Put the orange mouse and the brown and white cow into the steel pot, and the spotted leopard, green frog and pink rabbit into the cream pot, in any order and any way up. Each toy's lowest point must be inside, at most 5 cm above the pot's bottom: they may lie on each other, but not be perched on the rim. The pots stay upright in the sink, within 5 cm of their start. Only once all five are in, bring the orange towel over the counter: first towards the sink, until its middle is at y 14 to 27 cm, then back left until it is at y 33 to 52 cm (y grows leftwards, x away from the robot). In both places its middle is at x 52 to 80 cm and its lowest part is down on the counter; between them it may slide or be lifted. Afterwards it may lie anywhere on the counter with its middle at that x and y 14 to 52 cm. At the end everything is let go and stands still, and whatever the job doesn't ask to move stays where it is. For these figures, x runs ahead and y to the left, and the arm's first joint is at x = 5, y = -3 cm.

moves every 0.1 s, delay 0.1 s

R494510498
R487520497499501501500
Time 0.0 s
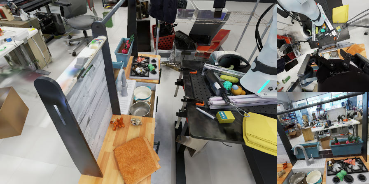C542 R571540394524596517460526412090e673465392

R475539494499501503500
R467554491498502503500
R461566488498503504500
R458572487497504503500
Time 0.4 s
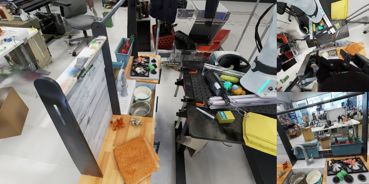C542 R564550393521596516459523412090e667463393

R456574487497505504495
R455574487497505504495
R454573488498505504495
R453573489498504503500
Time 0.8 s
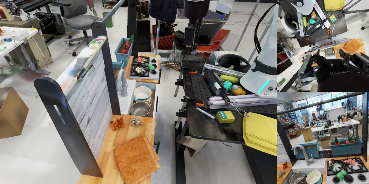C542 R552571389517598512456518412085e651461395

R453573489498504503500
R451573489498504504500
R448572488498504504500
R447572487498504504500
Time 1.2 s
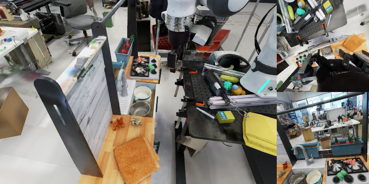C542 R540593386512599509452514413083e631464399

R446572486497504503500
R445573487497504503500
R444575487497504504495
R443576487497504504495
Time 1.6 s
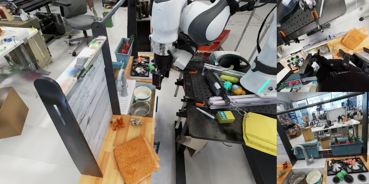C542 R527614383509599506450510414083e609473404

R444577486497504504495
R444577486498504504500
R445575486498504504500
R445574487499503505500
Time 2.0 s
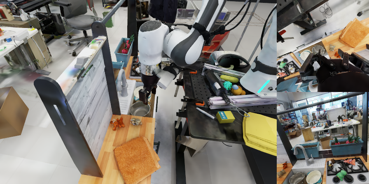C542 R514635379505600502447504415077e590488406

R452563489499503504500
R458552492500503504500
R469533495501502503500
R478517498501501503500
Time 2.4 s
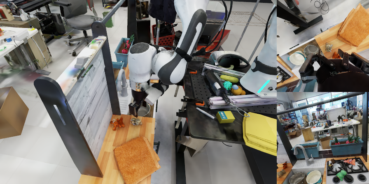C542 R504653376503600499445500417077e579504405

R485506499
R489500500
R492499501
R493500501
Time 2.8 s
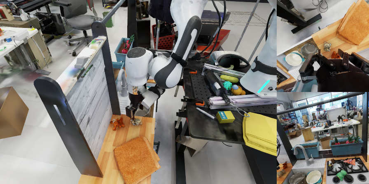C542 R501656375501600498444499417077e577508404

R496501501
R497502501
R499502500
hold
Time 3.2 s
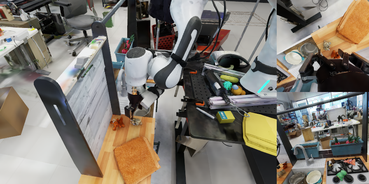C542 R499656376500600500444500417077e576508404

hold
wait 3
R501507501
R501515502
R501528503
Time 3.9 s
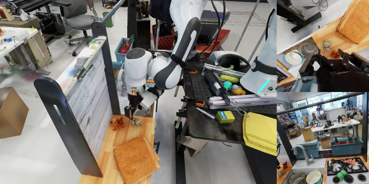C542 R499657376500600500444500417077e576509403

R500538503
R499542501
R497543499
R496534498
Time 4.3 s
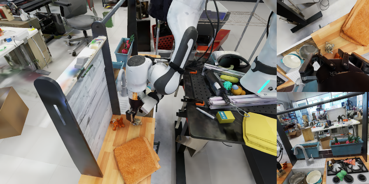C542 R501666377501600500444501417077e574515403

R495525498
R494514498
R494507498
R495503499500500501460
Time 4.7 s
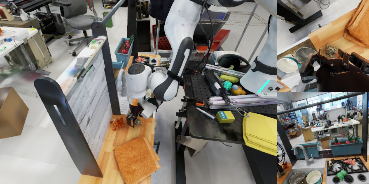C542 R500674377501600500444501417077e572522402

R497501499500500501460
R498501499500500500460
R499501499500501500460
R499501500500501500460
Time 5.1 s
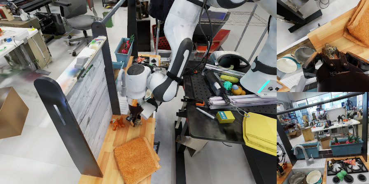C542 R499675377501600500444500417047e571523402

R500501500500500500460
R500500500500500500468
R500500500500500500468
R500489500500500500468
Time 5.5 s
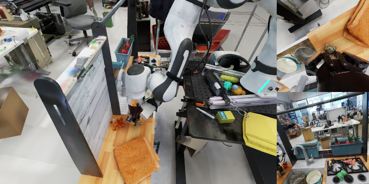C542 R499675377501600500444500417032e571523402

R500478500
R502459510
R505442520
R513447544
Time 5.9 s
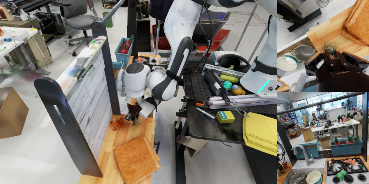C542 R497671377499600500444499417032e572521403

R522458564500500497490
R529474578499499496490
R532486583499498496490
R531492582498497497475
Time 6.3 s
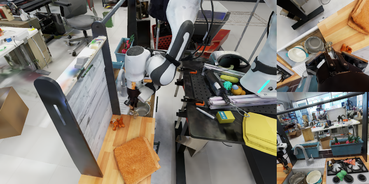C542 R497661395498600502442500419020e575512410

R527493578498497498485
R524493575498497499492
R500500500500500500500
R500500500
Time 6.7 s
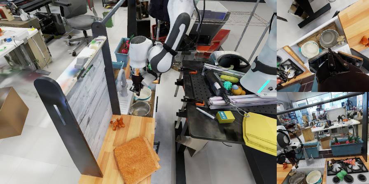C542 R502662420501600502441502419000e578511422

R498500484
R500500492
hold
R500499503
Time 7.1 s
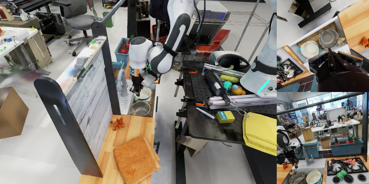C542 R502663418501600503442503419000e578511421

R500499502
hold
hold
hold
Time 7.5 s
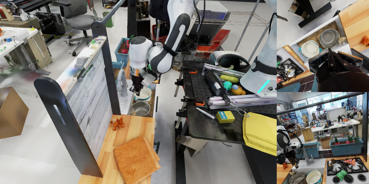C542 R502663419500600503441503419000e578511421

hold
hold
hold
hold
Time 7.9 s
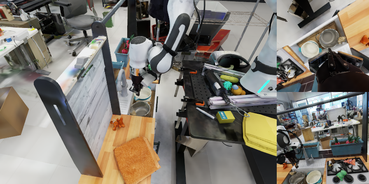C542 R501663418500600502440502420000e578511421

R501500497499503500540
R501500494499507501540
R500501490499515503540
R501502485499521504534
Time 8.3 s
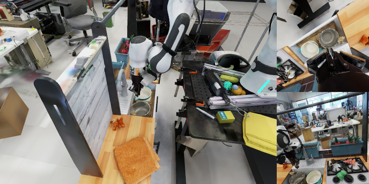C542 R501662418499600501438501421019e578511421

R501503481499528504525
R502503479498532505516
R501503478498535505507
R501502478498536505500
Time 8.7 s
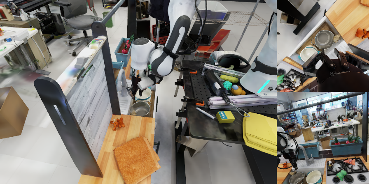C542 R500663413494600498420494440049e577511417

R501502479497536504500
R501502479496536505500
R501502480496536505500
R502502480495536504500
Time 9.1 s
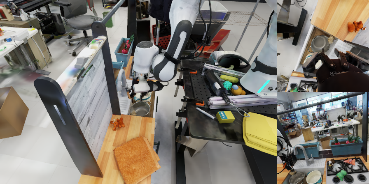C542 R499664407488599497405487471051e576511411

R502503481495534504500
R501502481495532503500
R502502485496526503500
R502502488497521502500
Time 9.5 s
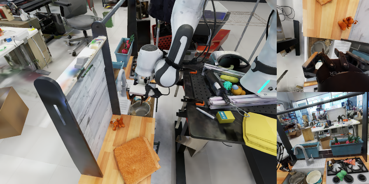C542 R498665401482598495402482503051e575511406

R502501493498514501500
R503501496499509500500
R502500498500505500500
R502500498500504500500
